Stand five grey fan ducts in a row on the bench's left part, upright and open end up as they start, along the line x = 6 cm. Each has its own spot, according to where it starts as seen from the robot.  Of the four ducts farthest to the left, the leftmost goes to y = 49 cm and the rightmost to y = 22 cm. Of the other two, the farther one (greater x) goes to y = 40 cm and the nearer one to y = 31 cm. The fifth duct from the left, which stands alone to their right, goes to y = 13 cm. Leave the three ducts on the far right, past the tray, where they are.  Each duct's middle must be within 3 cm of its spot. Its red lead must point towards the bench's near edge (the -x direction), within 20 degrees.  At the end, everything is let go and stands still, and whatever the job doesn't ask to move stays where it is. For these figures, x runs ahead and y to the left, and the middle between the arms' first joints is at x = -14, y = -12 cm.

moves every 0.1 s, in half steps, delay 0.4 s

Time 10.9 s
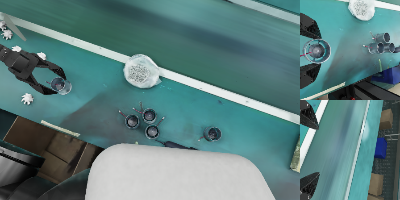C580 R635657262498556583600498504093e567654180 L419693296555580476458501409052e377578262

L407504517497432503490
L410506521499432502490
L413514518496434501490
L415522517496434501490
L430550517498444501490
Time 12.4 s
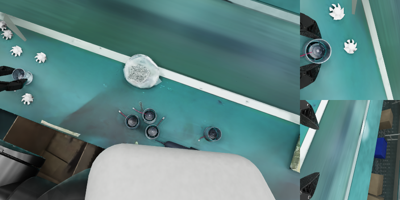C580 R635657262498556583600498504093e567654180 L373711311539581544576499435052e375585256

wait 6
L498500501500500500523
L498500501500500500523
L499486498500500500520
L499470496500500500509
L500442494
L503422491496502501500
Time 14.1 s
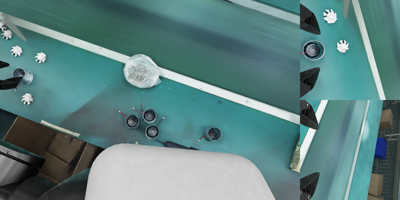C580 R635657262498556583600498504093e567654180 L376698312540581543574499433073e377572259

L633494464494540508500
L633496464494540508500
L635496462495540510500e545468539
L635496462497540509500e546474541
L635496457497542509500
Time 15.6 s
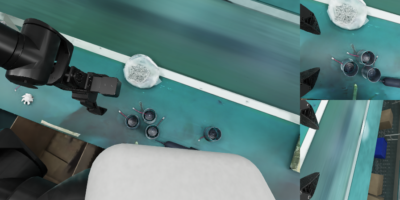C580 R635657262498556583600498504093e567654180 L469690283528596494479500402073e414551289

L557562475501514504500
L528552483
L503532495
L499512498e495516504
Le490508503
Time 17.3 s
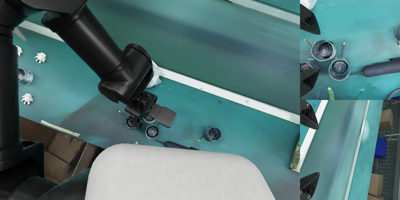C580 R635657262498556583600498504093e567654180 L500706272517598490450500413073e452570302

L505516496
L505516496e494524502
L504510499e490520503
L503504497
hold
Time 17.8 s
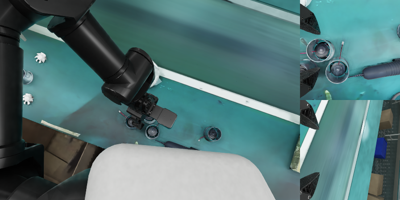C580 R635657262498556583600498504093e567654180 L501711272518598490451500413073e452575303

hold
hold
hold
L501500502499500498460
L501500502499500498460
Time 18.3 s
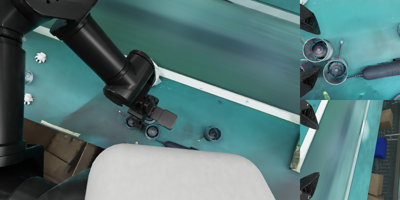C580 R635657262498556583600498504093e567654180 L502712271518598490450500413073e451578303

L498500499500500500460
L498500499500500500460
L499500498500500500460
L499500498500500500460
L498482499
L497462497
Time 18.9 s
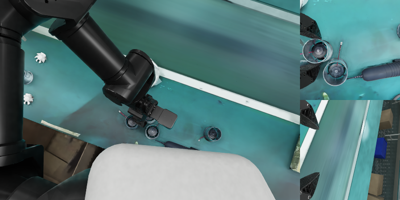C580 R635657262498556583600498504093e567654180 L502712272519598490451500413052e451578303

L501422502
L507390502
L480386516501488498490
L449398524502474499490e386434476
L409438531502460499490e350472467
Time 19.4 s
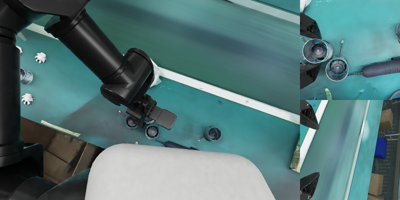C580 R635657262498556583600498504093e567654180 L501707270517598489451499413052e448574302

L398468535501452496490
L377490535500446500490
L377496535500446500490
L378500532499448498490
L383498533499446498490
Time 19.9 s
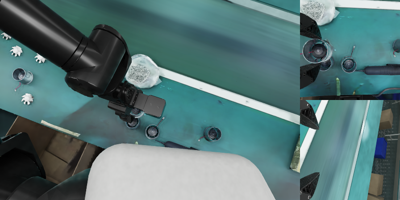C580 R635657262498556583600498504093e567654180 L487685275520598494470500405052e424560295

L388498531499444496490
L399498532500446494490e410746276
L361498544502440499490e429736262
L335502547501426498490e436746246
L319500552501416496490e447754238
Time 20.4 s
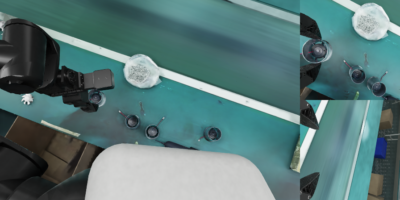C580 R635657262498556583600498504093e567654180 L455685284519598503515500401052e384569270

L308504549500408492490e461766242
L306512548501402489490e475776261
L311520546502400487490e492782292
L326554539501404483490e507778329
L345588534500406479490e522766372
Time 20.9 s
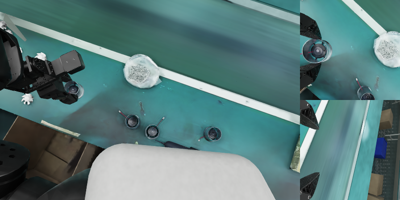C580 R635657262498556583600498504093e567654180 L433683292514599509543503410052e375569251

L406640522499426477490e533736421
L466682510497448476490e538698468
L513670500494472479490e534636500
L528620496494490487490e521572515
L512554498
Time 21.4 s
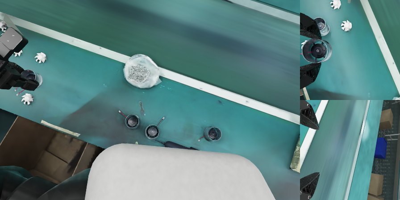C580 R635657262498556583600498504093e567654180 L395685301503598519579509439052e370585227

L499522502
L497508505
L497502505
L497500505
L497500503
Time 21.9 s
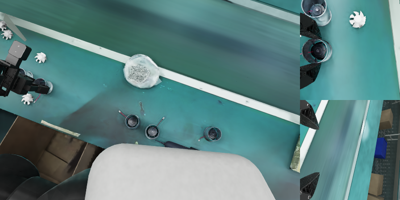C580 R635657262498556583600498504093e567654180 L394712301510598518589499454051e374608224

L497500503
L497500505
L497500505
L497500503
L497500503502500501523
L497500505502500501523
L499486502500500500520
L501472498498500499509
L502442501
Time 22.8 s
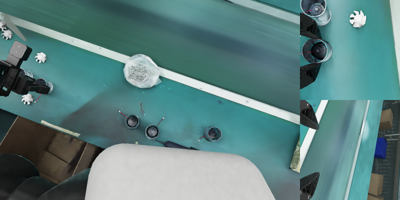C580 R635657262498556583600498504093e567654180 L394712301510598518589499454052e374608224

L504420505502502501500
L532416501506526498500
L562422490507546496500e478420488
L577452477508560498500e480416497
L580478474508566498500
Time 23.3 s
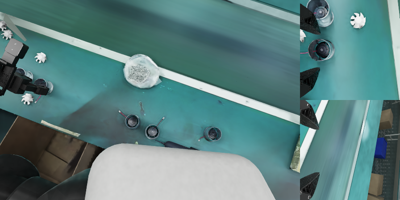C580 R635657262498556583600498504093e567654180 L395705300510598516589498454073e373605223

L587494463503566495500
L588498467503566495500
L589500469502566493500
L590502467500566494500
L589502469500566494500
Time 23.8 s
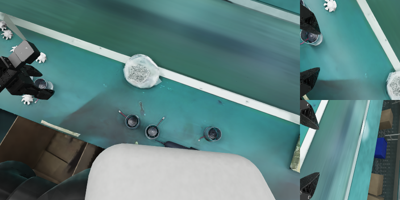C580 R635657262498556583600498504093e567654180 L412692297522596515559500419073e370591223

L591500471500566492500
L588498472500566492500e509490579
L586500474500566492500e516496587
L586500474498566492500
L586500474496566493500
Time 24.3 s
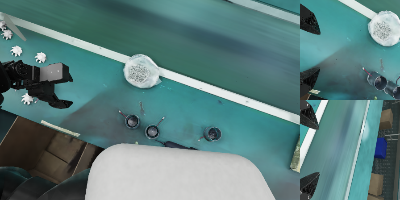C580 R635657262498556583600498504093e567654180 L435691289533594500502499400073e370585234

L587500478498566492500
L588500480498566492500
L589506476496566495500
L591512475494566495500
L584532467494556495500
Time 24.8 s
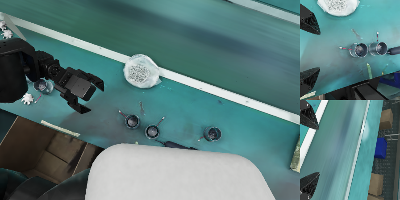C580 R635657262498556583600498504093e567654180 L458691281533591477444499417073e375586256

L573552464497544497500e585558568
L542552465498524499500e552552533
L525542472498508499500
L510522491
L503506497
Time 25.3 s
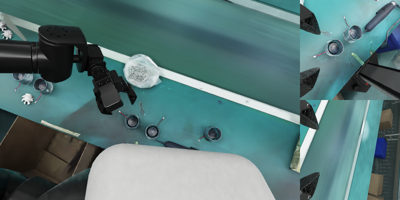C580 R635657262498556583600498504093e567654180 L479696273519589458409500459073e393594280

hold
hold
L503506497
L505512494
L504516493
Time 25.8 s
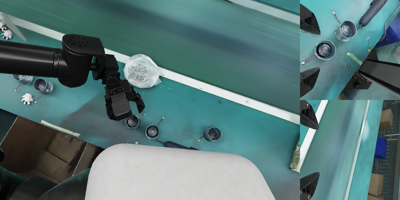C580 R635657262498556583600498504093e567654180 L483703269516588456406500465073e400601285

L504516493
L503516491
L503516491
L503516491
L504516493
L504518493
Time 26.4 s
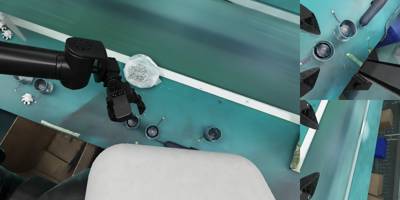C580 R635657262498556583600498504093e567654180 L484706267516588456406500465073e401602285

L502518493
L502516491
L503516491
L503510495
hold
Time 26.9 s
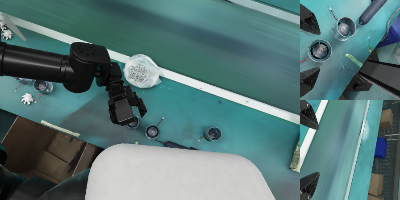C580 R635657262498556583600498504093e567654180 L485710265516588456406500465073e402604285

hold
hold
hold
L500500500500500500460
L500500500500500500460
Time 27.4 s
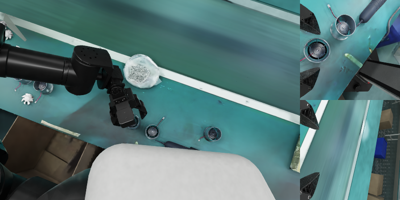C580 R635657262498556583600498504093e567654180 L485712264516588456406500465073e403606286

L500500500500500500460
L500500500500500500460
L500500500500500500460
L500500500500500500460
L500480500
L500458500
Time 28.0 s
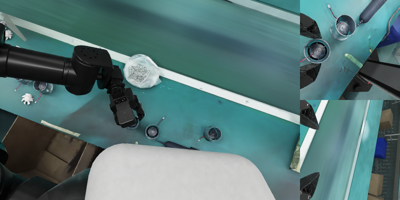C580 R635657262498556583600498504093e567654180 L485712264516588456406500465051e403606286

L486424510499486498490
L470402519501472498490
L439426533502452499490
L420456539502436499490
L404482543501428502490
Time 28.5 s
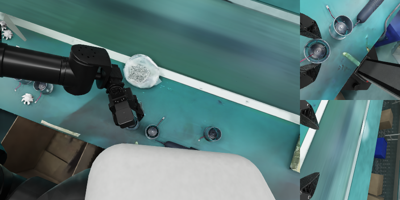C580 R635657262498556583600498504093e567654180 L484706263516588455407499464051e400603283

L405492539500430500490
L403498539500430500490
L401500538499428502490
L401500538499430502490e476440420
L403500537500430500490e486440431
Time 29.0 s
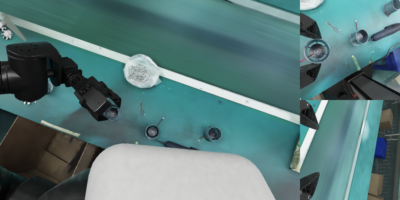C580 R635657262498556583600498504093e567654180 L467694273536588469436500424051e379589262

L397500539501430502490
L397500539501430502490
L401508538499430502490
L401516540499430502490
L412546535501440502490
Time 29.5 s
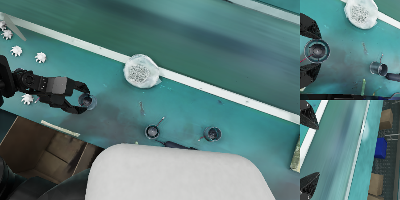C580 R635657262498556583600498504093e567654180 L444694283548588497495500400051e371576241

L423572527501448502490e500520527
L459574510498472501490e502526548
L486566496498494501490
L499542496
L499524496
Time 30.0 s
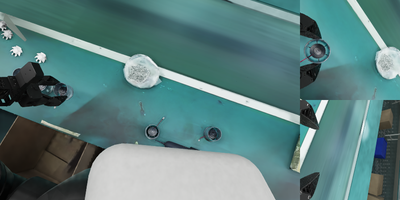C580 R635657262498556583600498504093e567654180 L420700294540588525553501415051e370573231

L501508502
hold
hold
hold
hold
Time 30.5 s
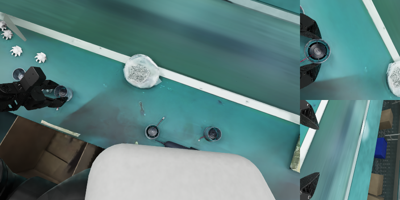C580 R635657262498556583600498504093e567654180 L416711294538588527559500419051e370578239

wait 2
L500500500500500500523
L500500500500500500523
L500486500500500500520
L499472498500500500509
L502440501
L504420501500504500500
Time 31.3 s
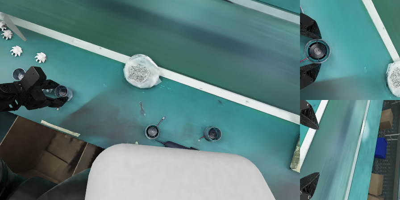C580 R635657262498556583600498504093e567654180 L416711294538588528559500419058e370578239

L536416495504526499500
L564424485504548499500
L585452479503560497500
L587478478503564497500e504500549
L594494472501568496500e505514567
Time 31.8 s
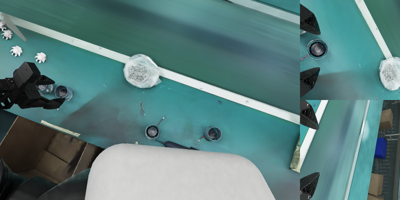C580 R635657262498556583600498504093e567654180 L418700293539588526555499417073e370573233

L594498472499568496500
L594500474499566496500
L594500478500566494500
L594500478500566494500
L591500477499566496500
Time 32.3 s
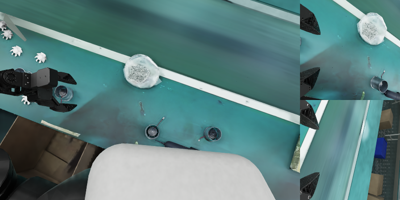C580 R635657262498556583600498504093e567654180 L439691287550587501503500400073e371572239

L596498478499566496500
L596498480500566494500
L596498480498566494500
L594500480499566496500
L597498482499566496500
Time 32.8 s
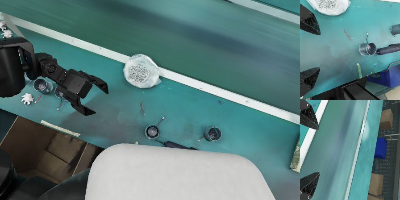C580 R635657262498556583600498504093e567654180 L462692279543585470445499417073e377586258

L596498480497566497500e615588570
L596506478497566497500e630590557
L600512470497564497500
L582530461498556499500
L568546455498550499500
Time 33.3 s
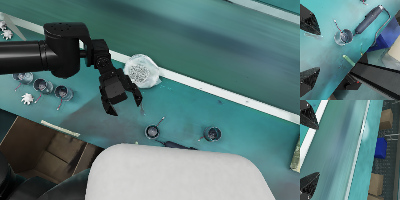C580 R635657262498556583600498504093e567654180 L485692272519583447407499464073e397604280

L532550459498528501500
L512544469499510502500
L495526485
L498508492
hold
